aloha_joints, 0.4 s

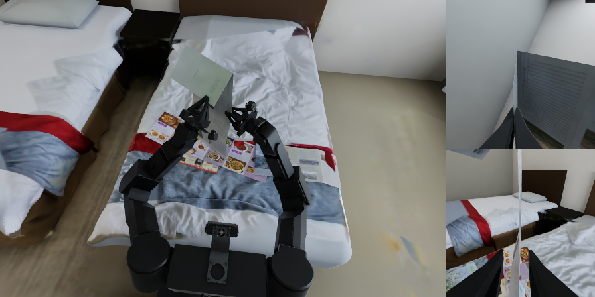R joints -66 12 29 -96 -59 1 53, 534 13 486, 58 81 0, 81 -58 2, 26. L joints 65 -28 -33 110 -31 -9 -21, 482 94 589, 59 -43 69, 55 -40 -73, 1. Camera -101 -2 1152, 57 3 -82, 9 -100 3
[1.143, -0.485, -0.579, 1.922, -0.545, -0.152, -0.362, 0.01, -1.154, 0.213, 0.501, -1.675, -1.022, 0.023, 0.924, 0.26]

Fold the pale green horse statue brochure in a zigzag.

[1.143, -0.485, -0.579, 1.922, -0.545, -0.152, -0.363, 0.00, -1.158, 0.208, 0.503, -1.665, -1.020, 0.019, 0.924, 0.00]
